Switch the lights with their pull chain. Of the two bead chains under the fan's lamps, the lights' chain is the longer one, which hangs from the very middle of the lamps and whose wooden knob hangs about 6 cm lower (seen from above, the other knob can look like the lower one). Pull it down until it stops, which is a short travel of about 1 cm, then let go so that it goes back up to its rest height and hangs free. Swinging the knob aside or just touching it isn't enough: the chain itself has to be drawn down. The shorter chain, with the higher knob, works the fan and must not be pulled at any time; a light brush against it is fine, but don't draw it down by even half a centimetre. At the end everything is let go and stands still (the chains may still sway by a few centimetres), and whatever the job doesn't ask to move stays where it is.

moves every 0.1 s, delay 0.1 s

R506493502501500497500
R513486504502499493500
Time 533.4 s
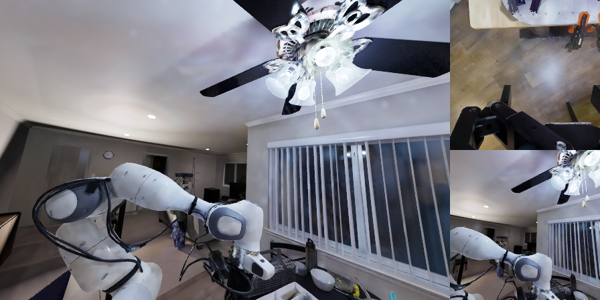C492 R510616353481596479483517597089e405527356

R525471507503499486500
R534458510504499481500
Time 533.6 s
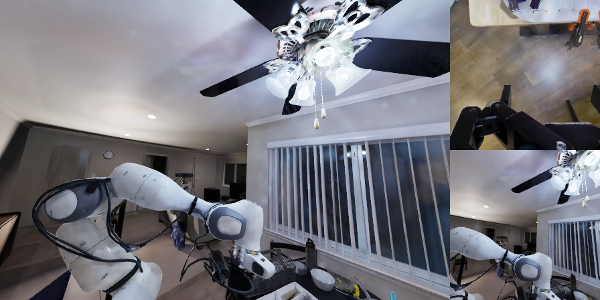C492 R513614353484597480484518597089e405527356

R542441514506498475500
R547429518507498470500
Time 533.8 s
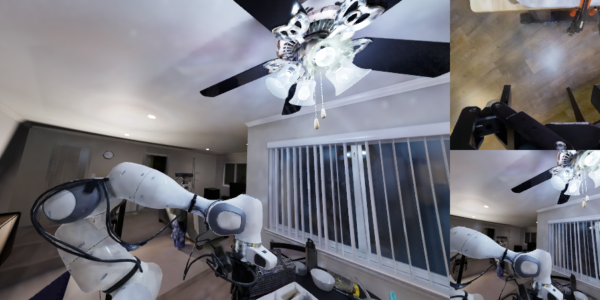C492 R519608354495598481485518597089e403528356

R548421521509497468500
R547418523509497467500
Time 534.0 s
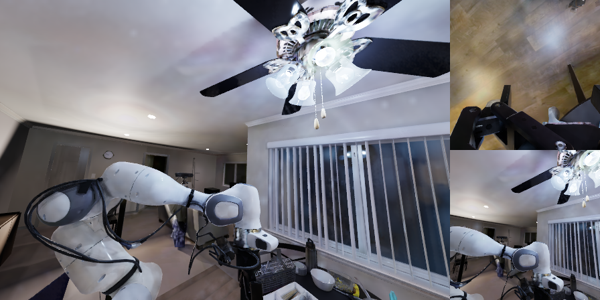C492 R527597356511598483486518597089e400530355

R545417524510497468500
R543418524510497469500
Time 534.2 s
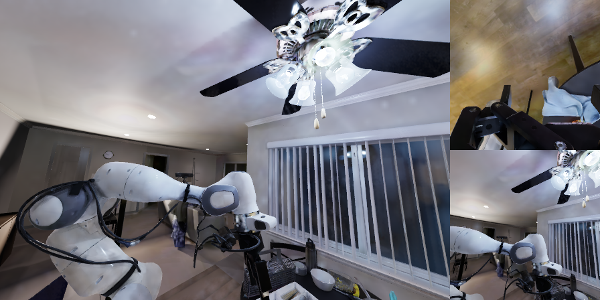C492 R535585358528595487488517598089e397532355

R541417523510497470500
R540416523510497470500
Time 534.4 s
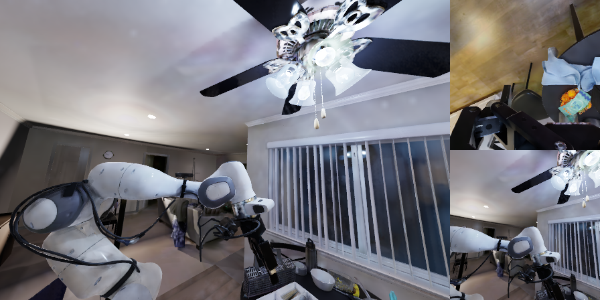C492 R542573361543590490488516598089e395533354

R538415522510497470500
R536414522511497471500
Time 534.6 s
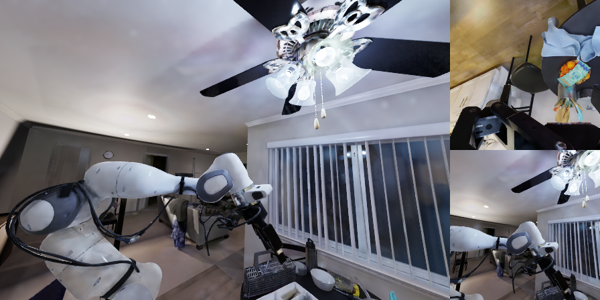C492 R548561363557582494489515598089e395533354

R532412522511497471500
R530411521511497471500
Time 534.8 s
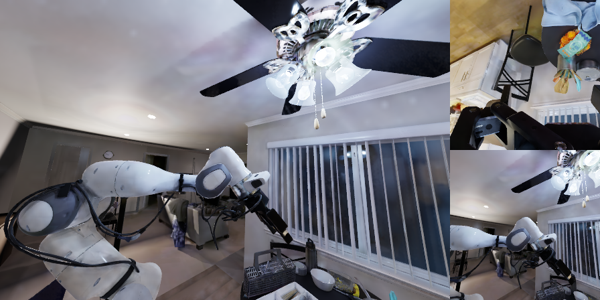C492 R554549365569573497490513599089e395534353

R528410520511496471500
R527410520510496471500
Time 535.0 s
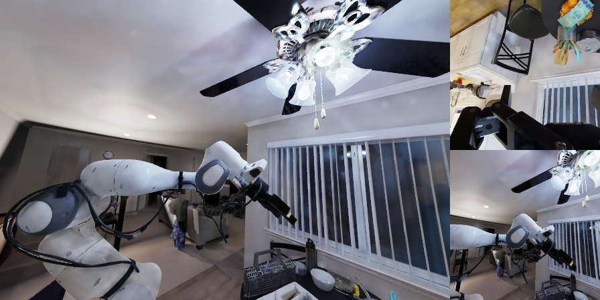C492 R558535368579561501490512599089e395534353

R526409519510496472500
R527409519510496472500
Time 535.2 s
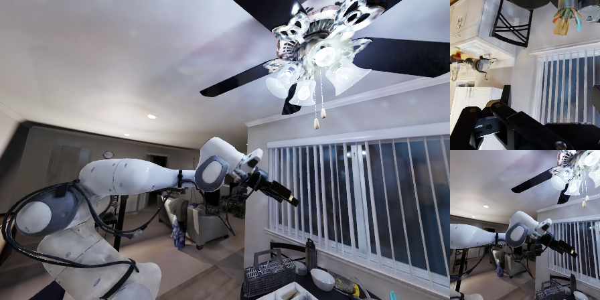C492 R561522370588547504490510599089e395533352

R527407519511496472500
R527407518511496472500
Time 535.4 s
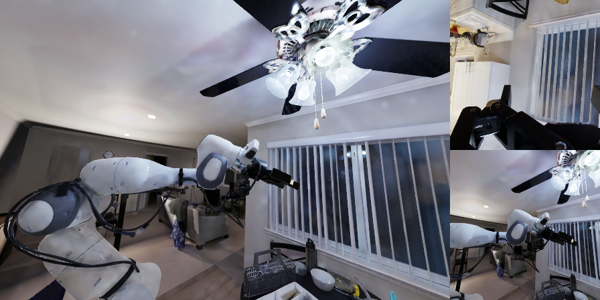C492 R564509372594533507490508599089e397532353

R525406517510496472500
R523405516510496471500
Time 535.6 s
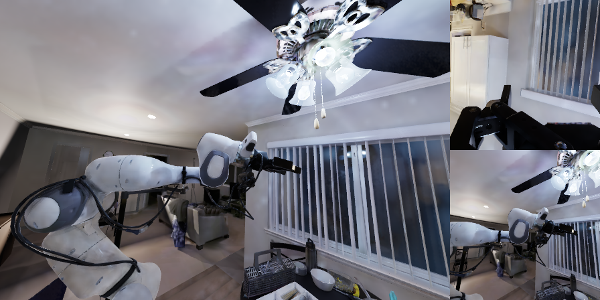C492 R567496374598518509489506599089e400530353

R519411515509496473500
R517419514509496476500
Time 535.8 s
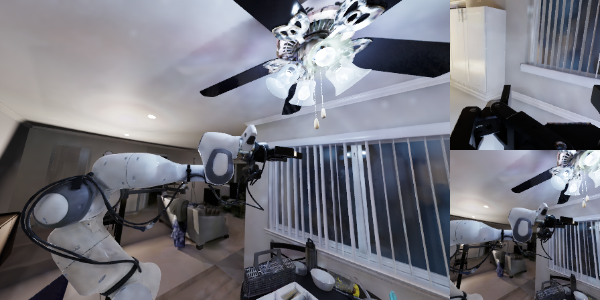C492 R569483375599503511489505599089e405528354

R514433511507496480500
R511443510507497483500
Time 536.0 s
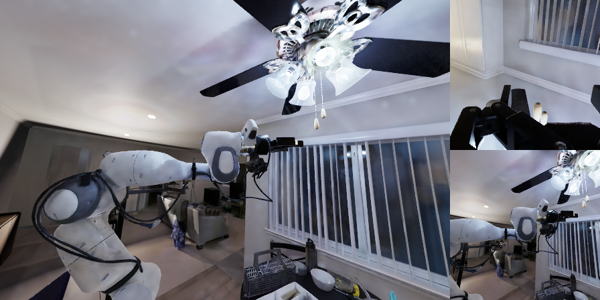C492 R571473376599492513488504599089e409526354

R508457508506497488500
R506467507505498491500
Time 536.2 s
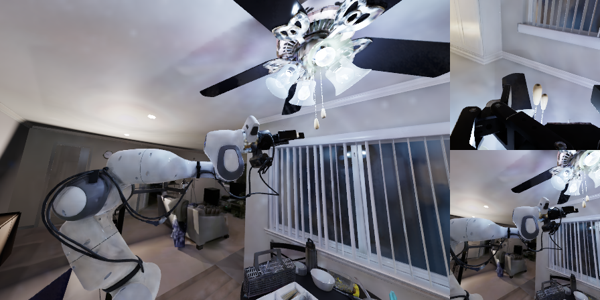C492 R572467377598484513487503599089e412524355

R504477506504498494500
R503483505504498496500
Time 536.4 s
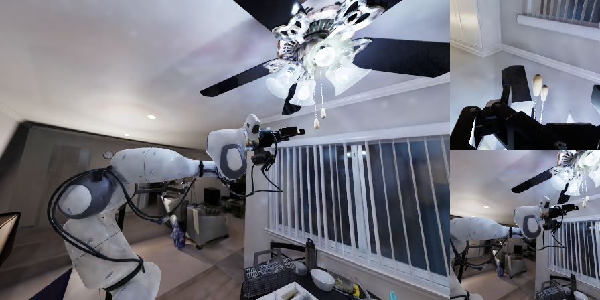C492 R572464378597481514487503599089e414524355

R502488504503499498500
R502490504503499499500
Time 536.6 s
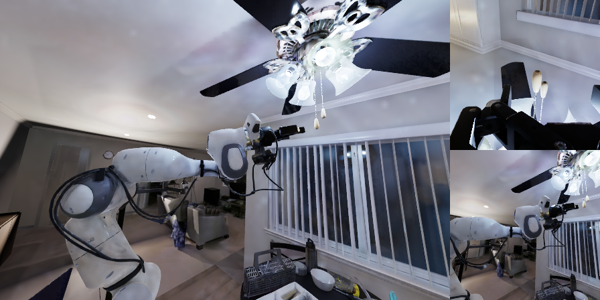C492 R572463378597481514486503599089e414524355

R502491504503499499500
R502492503503499499500
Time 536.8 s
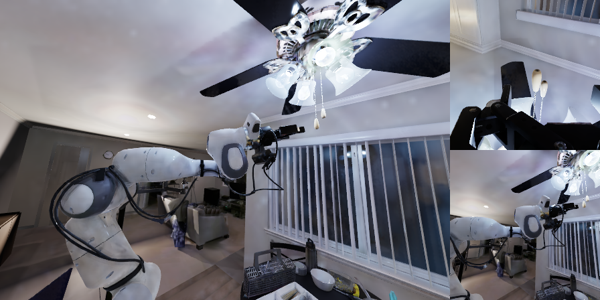C492 R572463378597480514486502599089e414523355

R503493503
R503495502
